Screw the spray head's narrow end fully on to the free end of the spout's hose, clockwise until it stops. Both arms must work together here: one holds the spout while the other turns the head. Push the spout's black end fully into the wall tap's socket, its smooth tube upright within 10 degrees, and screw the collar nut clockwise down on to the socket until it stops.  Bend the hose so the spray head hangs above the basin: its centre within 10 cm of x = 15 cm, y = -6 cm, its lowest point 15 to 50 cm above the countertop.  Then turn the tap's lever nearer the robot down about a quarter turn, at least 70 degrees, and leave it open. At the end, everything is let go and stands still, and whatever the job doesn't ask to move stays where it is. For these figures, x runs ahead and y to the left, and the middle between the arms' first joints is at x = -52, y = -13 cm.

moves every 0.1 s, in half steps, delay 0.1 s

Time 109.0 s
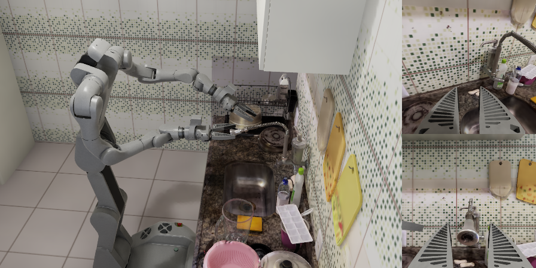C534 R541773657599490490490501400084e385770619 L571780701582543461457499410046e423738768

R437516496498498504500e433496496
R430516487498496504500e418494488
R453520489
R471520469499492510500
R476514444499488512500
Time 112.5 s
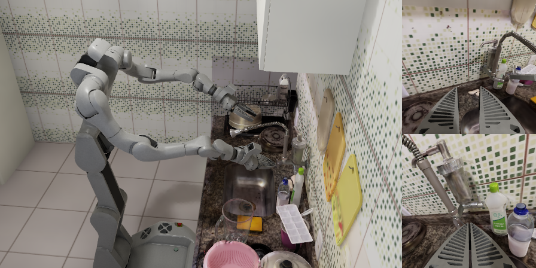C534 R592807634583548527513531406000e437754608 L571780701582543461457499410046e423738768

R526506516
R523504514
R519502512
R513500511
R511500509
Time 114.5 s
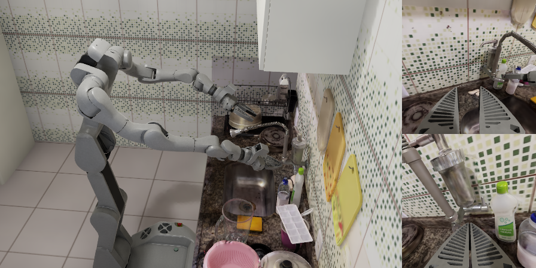C534 R600811638583548527513530406000e448741613 L571780701582543461457499410046e423738768

R495492511
R495492511
R493492511
R491494513
R491496511
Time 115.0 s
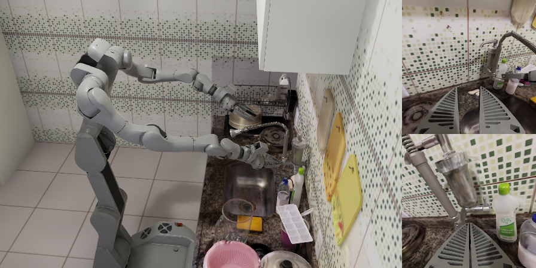C534 R599809639584548527513530405000e446743613 L571780701582543461457499410046e423738768

R491500511
R491502511
R489504511
R489504511
R487506513
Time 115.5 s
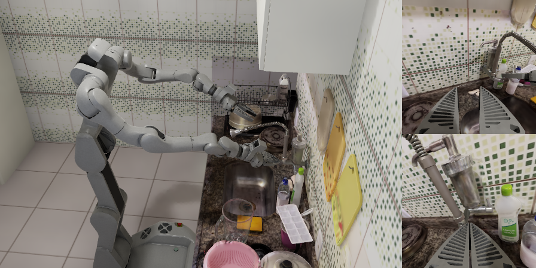C534 R598808641584547527513530405000e444746613 L571780701582543461457499410046e423738768

R487508511
R487510513
R487510511
R487510511e489512493
R487512511
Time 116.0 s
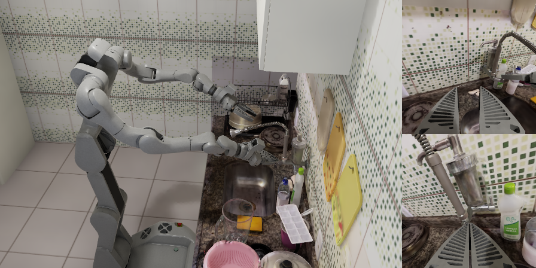C534 R596808644584547527514530406000e442748613 L571780701582543461457499410046e423738768

R492512499
R492512499
R490512503
R490514505
R490514505
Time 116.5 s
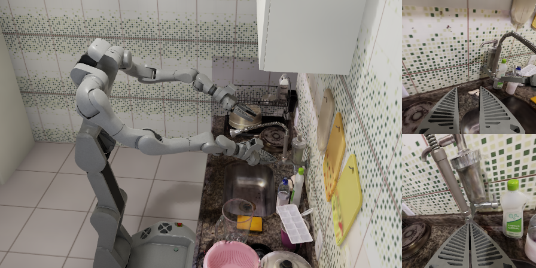C534 R594808645584547527514530406000e440750613 L571780701582543461457499410046e423738768

R489516507
R489518507
R490518505
R490518503
R490520503
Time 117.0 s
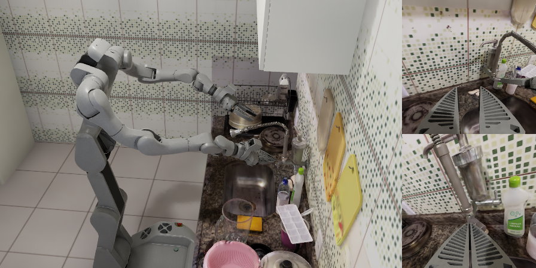C534 R593810646584547527514531406000e439751613 L571780701582543461457499410046e423738768

R490522503
R494518503
R494516501
R492516499
R492514499
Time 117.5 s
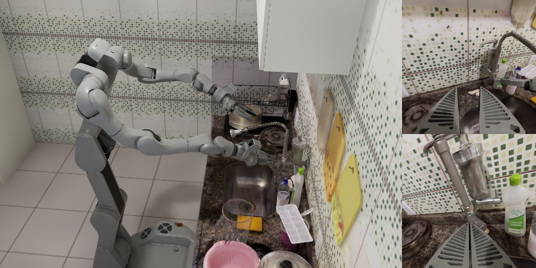C534 R593811647584547527514531406000e439751614 L571780701582543461457499410046e423738768

R492514499
R494516499
R494514499
R494514499
R485502487
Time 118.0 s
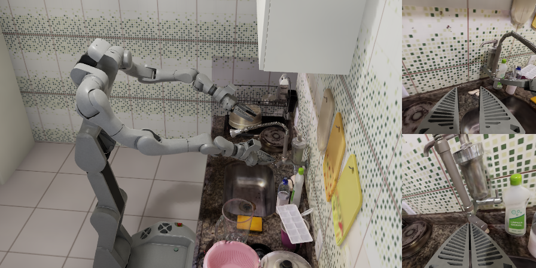C534 R593811647584547528514531406000e438751613 L571780701582543461457499410046e423738768

R476488478
R464478461500502500522
R457474450500502500522
R448480445500502502540
R453482446500502502534
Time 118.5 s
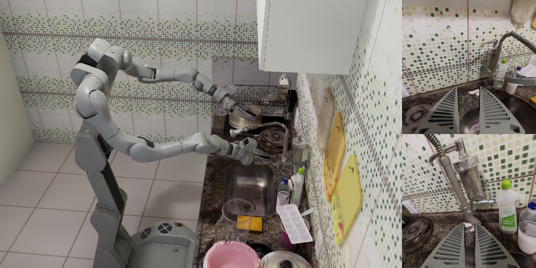C534 R585805641584547528514530406027e431758609 L571780701582543461457499410046e423738768

R459488454500500502518
R477496472
R482496476500502500532
R480492476502502500532
R479494474500502502516
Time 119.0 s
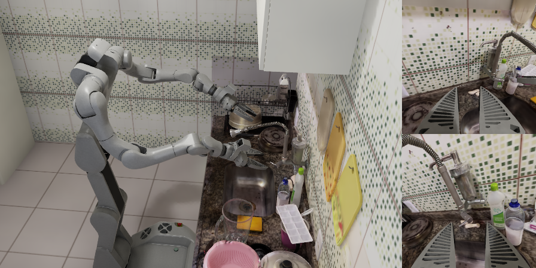C534 R578801633584547527514530406075e424763604 L571780701582543461457499410046e423738768

R484496477
R488494481
R490496483
R490498485
R490498485
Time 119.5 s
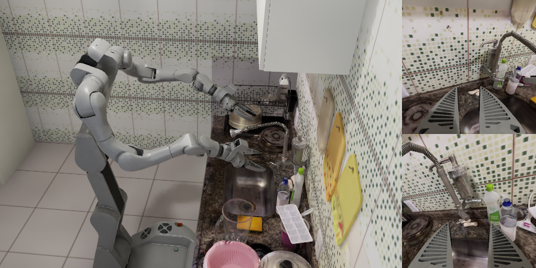C534 R574800630583548527514530406083e422765602 L571780701582543461457499410046e423738768

R492498485
R492496485
R495498486
R497500490
R499500492
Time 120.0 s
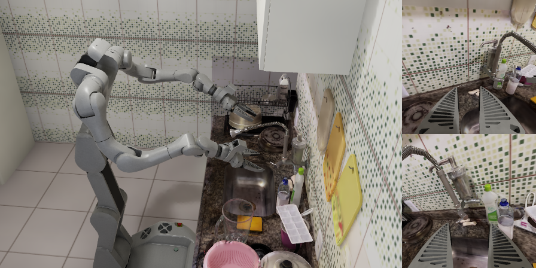C534 R573799628583548527514530406083e420766601 L571780701582543461457499410046e423738768

R499500492
R499500492
R499500494
hold
hold
hold
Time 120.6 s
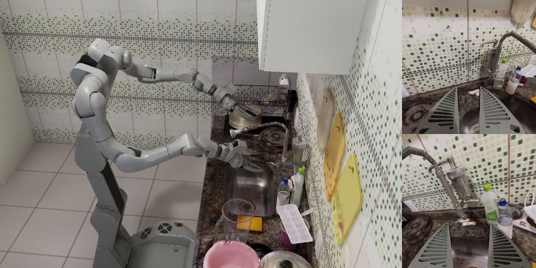C534 R573799628583548527513530406083e420766601 L571780701582543461457499410046e423738768

hold
hold
hold
hold
hold
